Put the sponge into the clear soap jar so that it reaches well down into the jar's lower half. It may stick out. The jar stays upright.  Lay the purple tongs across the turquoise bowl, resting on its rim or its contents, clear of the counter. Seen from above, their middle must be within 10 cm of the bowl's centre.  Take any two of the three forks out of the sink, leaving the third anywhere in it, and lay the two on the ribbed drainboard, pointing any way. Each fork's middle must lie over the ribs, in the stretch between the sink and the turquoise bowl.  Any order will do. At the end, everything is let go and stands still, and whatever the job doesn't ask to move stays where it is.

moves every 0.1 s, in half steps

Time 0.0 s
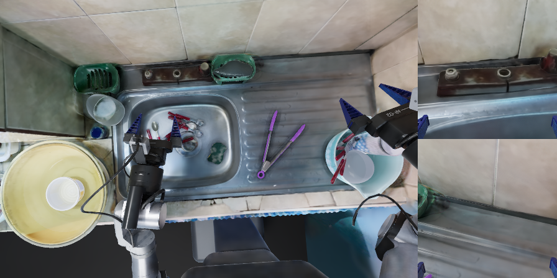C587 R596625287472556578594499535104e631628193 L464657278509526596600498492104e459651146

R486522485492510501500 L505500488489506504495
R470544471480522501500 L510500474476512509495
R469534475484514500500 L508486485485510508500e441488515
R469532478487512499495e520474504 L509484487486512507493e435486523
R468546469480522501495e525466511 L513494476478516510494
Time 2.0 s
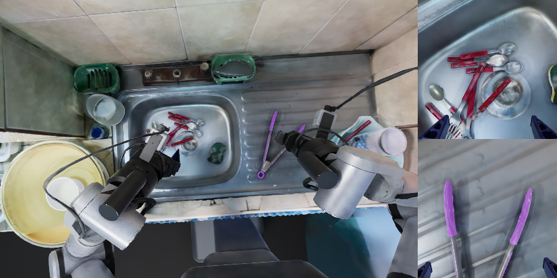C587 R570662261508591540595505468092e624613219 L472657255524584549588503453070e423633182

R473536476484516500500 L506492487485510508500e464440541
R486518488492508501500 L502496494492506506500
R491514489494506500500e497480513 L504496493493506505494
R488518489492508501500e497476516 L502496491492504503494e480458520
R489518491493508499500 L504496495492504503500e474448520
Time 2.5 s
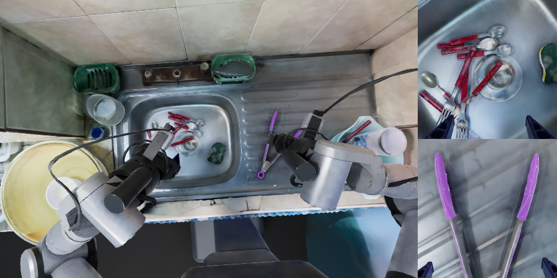C587 R566669257511595529591502459090e620610224 L474656252523589539585501448061e417622189

R491514492494508500500 L501498496493504505500
R491512492494506500500e497480513 L504496495496504502500
R495510493496504499500e501468514 L503496497496504502500e484462510
R498506499498504499500 L501496498e478452510
R495508496497504500500 L500496500497502503500
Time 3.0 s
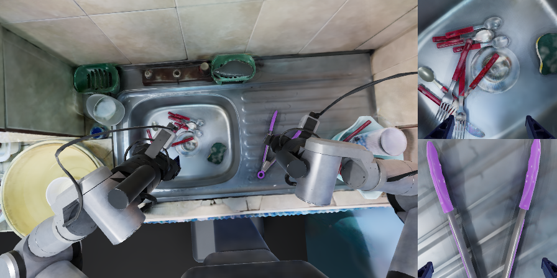C587 R564672255512596525588500453090e618607227 L474656250522592533584500445061e413613192

R494508495496504502500 L503498497496504502500
R494508495e499468513 L503496500e491468511
R497506497e501466511 Le490470505
R503500503
hold
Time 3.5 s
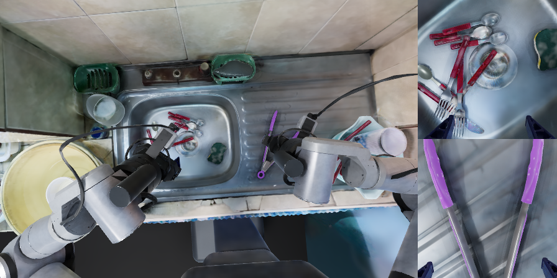C587 R563673254512597523588500452090e618604228 L474656249522593531583499444061e412609193

L503498503
hold
hold
hold
R501530498
R504560498498496499500
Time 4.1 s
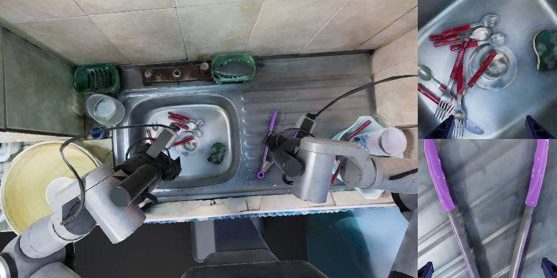C587 R563676254512596524588501453090e618605228 L475656250522592531583499444061e412609193

R507572492497494497500
R504550495e501506496
R501532496e502496501
R503514503500500500460
R503504503500500500460
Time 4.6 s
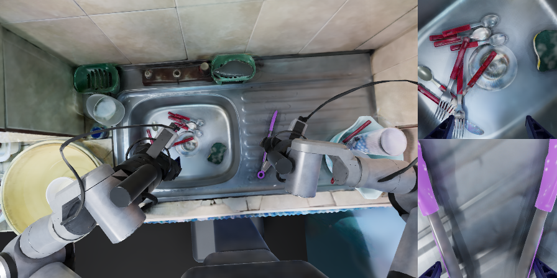C587 R563686254512597523589500454067e618607227 L475656250522592531583500444061e412609193

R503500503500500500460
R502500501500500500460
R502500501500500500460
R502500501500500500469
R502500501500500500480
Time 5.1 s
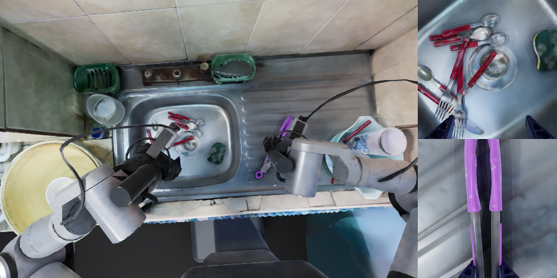C587 R563686254512597523589500454020e618607227 L475656250522592531583500444061e412609193

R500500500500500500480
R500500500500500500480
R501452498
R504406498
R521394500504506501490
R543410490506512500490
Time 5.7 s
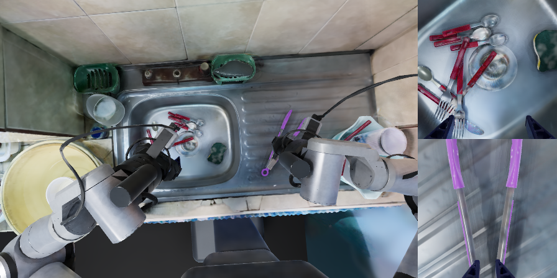C587 R566672253512597522588499452015e621600228 L475656250522592531583500444061e412609193

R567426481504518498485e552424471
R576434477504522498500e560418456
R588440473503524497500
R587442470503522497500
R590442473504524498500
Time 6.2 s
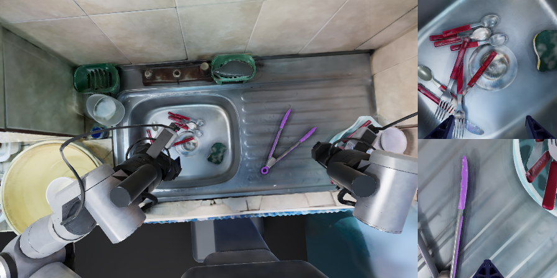C587 R587655246519596520577498436000e636581215 L475656250522592531583500444061e412609193

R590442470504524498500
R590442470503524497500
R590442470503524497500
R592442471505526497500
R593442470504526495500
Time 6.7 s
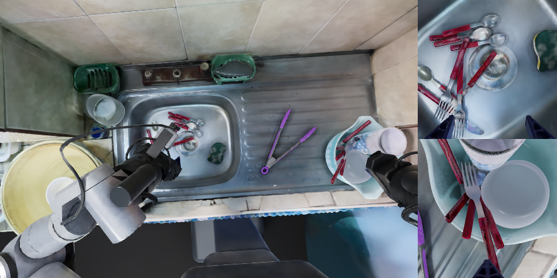C587 R613638237526595518559499419000e643558185 L475656250522592531583500444061e412609193

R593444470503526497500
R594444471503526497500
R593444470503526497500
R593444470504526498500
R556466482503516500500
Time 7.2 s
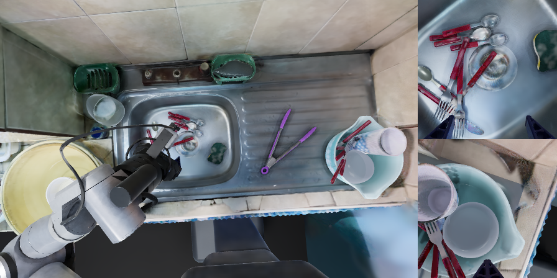C587 R636624229531594514540500408000e638546162 L475656250522592531583500444061e412609193

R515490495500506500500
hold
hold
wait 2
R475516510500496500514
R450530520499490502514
